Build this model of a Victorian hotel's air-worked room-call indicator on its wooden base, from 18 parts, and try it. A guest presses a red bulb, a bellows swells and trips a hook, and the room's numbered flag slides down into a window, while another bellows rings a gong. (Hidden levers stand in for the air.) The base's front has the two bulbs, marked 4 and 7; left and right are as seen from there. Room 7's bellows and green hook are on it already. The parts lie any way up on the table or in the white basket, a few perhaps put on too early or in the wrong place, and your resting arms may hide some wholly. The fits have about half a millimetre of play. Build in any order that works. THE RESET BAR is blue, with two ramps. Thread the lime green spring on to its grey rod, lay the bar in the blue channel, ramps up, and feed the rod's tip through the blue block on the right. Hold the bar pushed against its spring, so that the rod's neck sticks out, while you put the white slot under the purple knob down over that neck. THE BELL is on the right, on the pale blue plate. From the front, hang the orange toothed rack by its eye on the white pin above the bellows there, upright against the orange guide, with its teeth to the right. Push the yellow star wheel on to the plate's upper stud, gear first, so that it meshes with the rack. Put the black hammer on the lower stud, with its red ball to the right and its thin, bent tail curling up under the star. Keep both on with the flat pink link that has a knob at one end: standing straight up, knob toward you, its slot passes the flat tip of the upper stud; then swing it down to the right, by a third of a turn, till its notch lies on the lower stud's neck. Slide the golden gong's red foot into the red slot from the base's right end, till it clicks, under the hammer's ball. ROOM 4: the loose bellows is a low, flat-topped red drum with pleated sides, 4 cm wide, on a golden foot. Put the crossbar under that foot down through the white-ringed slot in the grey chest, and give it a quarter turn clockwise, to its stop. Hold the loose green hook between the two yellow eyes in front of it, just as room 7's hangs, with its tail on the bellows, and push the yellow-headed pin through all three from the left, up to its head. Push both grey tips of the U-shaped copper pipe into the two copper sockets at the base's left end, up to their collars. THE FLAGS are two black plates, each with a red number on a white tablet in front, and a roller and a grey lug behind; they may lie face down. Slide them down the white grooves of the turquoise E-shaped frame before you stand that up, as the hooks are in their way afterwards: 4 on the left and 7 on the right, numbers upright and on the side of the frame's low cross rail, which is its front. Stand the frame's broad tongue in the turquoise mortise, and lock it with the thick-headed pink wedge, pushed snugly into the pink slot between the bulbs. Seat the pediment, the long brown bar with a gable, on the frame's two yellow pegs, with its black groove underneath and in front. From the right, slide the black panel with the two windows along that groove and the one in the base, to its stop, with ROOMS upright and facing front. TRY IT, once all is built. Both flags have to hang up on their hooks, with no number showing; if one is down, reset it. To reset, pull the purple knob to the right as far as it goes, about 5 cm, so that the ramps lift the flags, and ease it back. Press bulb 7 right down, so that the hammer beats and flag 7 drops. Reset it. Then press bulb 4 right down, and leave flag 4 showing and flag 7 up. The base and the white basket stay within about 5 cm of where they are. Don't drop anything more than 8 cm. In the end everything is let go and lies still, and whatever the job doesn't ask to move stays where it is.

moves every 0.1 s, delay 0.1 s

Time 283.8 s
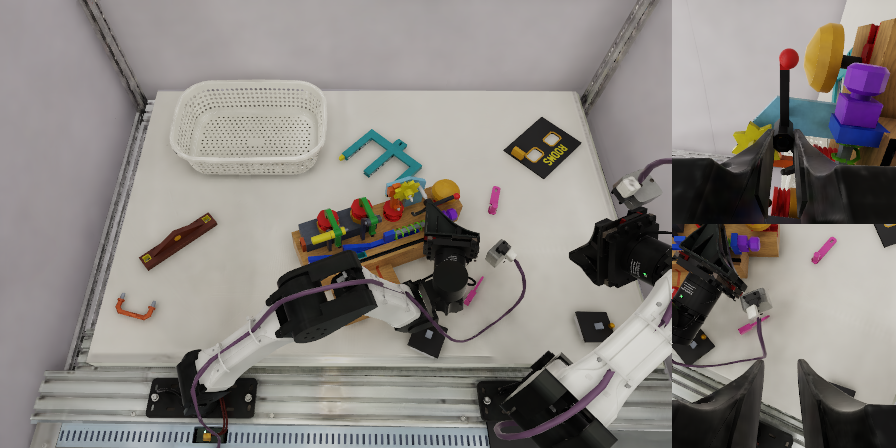C559 R592672344466557575592504539029 L547707385515494599512599504016

L498499507
L497499507
L497499507
L497499507
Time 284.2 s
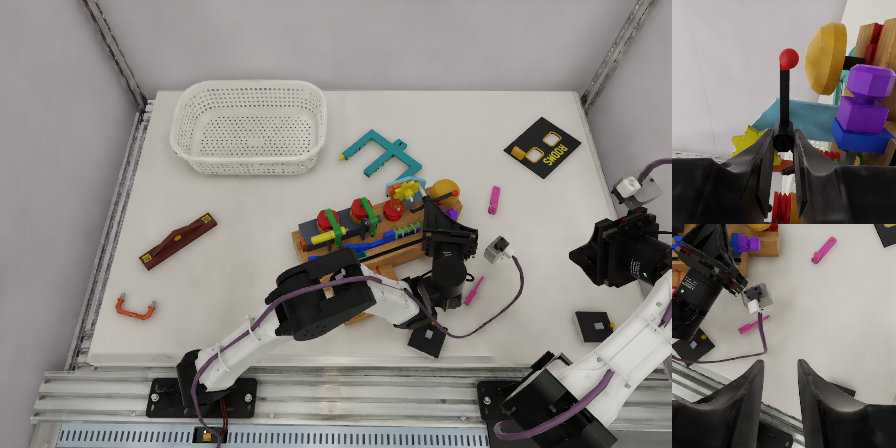C559 R592672344466557575592504539029 L546707387515494599512599504016

L497499507
L497499507
L497499507
L497499506
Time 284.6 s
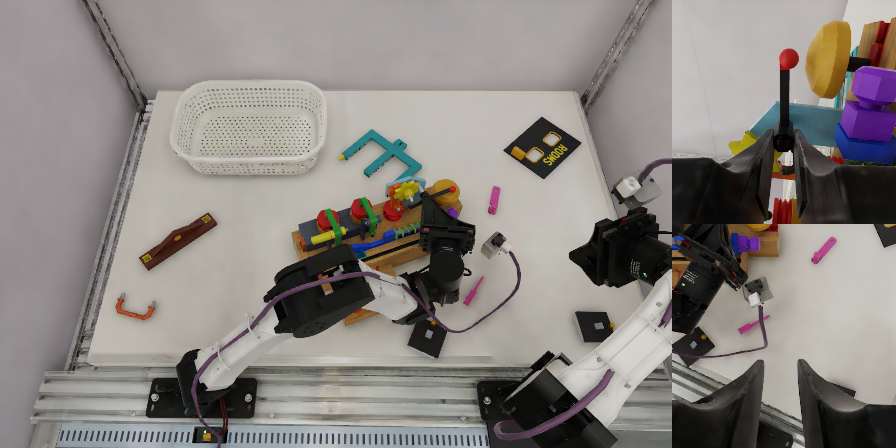C559 R592672344466557575592504539029 L545707390515494599511599504016

L497499507
L497499507
L497499507
L497499507
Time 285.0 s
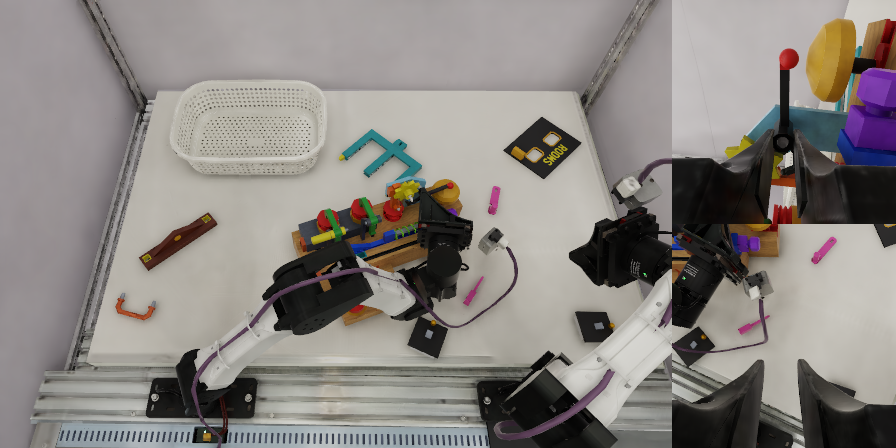C559 R592672344466557575592504539029 L544707392515494599511599504016

L498500504
L499499502
hold
hold
